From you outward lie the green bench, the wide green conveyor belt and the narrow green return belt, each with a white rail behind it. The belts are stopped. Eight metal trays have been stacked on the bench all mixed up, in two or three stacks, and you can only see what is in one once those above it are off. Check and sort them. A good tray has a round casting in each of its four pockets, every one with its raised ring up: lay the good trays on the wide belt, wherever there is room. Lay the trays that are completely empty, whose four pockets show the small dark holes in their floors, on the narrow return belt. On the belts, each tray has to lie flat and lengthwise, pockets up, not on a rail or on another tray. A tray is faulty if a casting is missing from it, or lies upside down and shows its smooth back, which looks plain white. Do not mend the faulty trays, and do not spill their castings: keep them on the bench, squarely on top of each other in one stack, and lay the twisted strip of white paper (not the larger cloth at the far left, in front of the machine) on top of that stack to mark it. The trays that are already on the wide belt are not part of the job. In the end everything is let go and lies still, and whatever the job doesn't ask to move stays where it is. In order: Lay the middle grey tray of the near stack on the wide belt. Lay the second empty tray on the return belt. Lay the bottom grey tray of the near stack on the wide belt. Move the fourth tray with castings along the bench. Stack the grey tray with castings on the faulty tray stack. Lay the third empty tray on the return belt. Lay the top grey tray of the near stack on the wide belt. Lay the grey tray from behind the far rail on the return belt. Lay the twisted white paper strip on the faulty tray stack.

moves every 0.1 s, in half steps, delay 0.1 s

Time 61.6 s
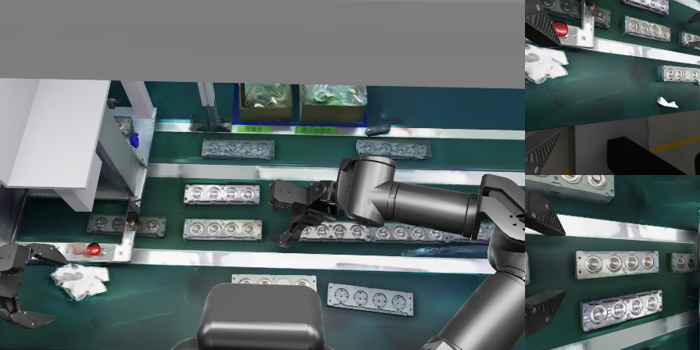C563 R513772350452588502505500600077e610678308 L399746303550587498497499400108e374679224

R613494419499504494500
R612496418500504493500
R612496418500504493500
R611494416498504492500
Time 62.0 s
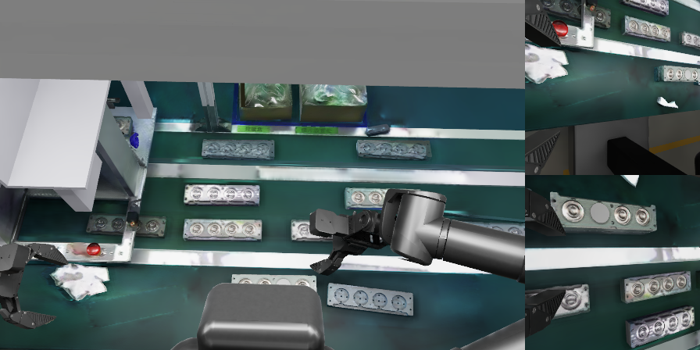C563 R537771334458591503507500600077e626676286 L399746303550587498497499400108e374679224

R610494419498504492500
R607494418499504494500
R600502422500506496500
R592508424500506496500
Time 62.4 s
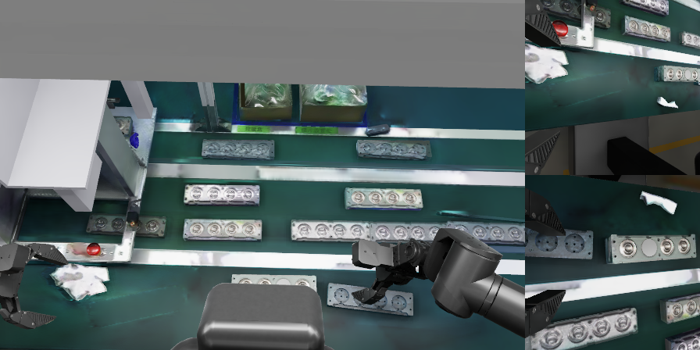C563 R560770317464593503508500600077e635679255 L399746303550587498497499400108e374679224

R558524445
R526536469
R507526484
R502510492
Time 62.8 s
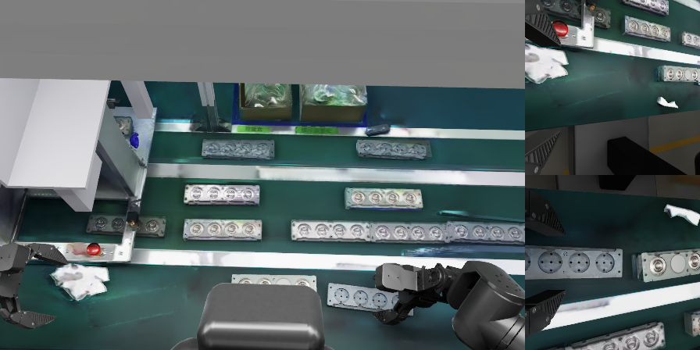C563 R570775308465594504510500599077e634680236 L399746303550587498497499400108e374679224

hold
hold
R495518503
R487538505
R484544500
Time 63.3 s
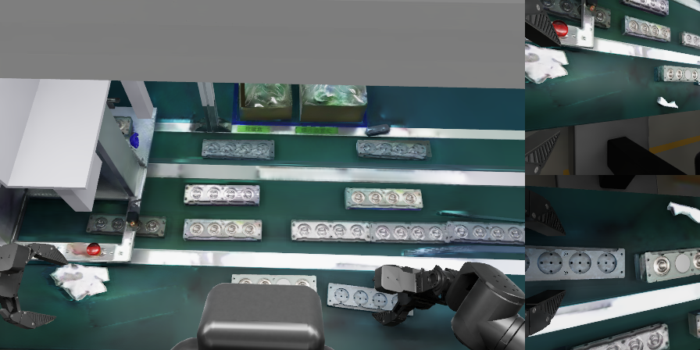C563 R570778309465594505511499599077e634680238 L399746303550587498497499400108e374679224

R485540497
R491522496497500499463
R495508496497500499463
R497500499500500500470
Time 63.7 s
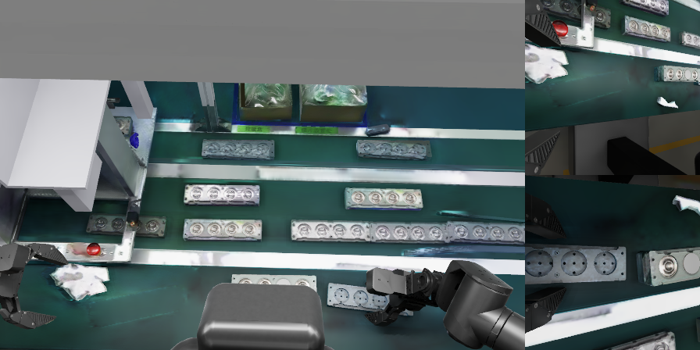C563 R568784309465594504511500599062e635680244 L399746303550587498497499400108e374679224

R499500498500498500488
R499500498500498500487
R499500498500500500487
R497480499
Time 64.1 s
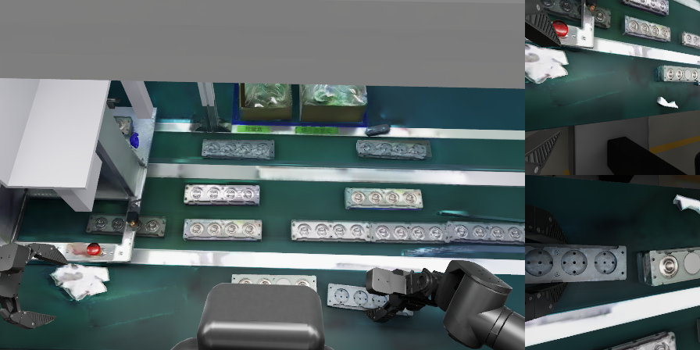C563 R568784309466594504511500599054e635680244 L399746303550587498497499400108e374679224

R497460499
R497446506
R501446509
R501466509
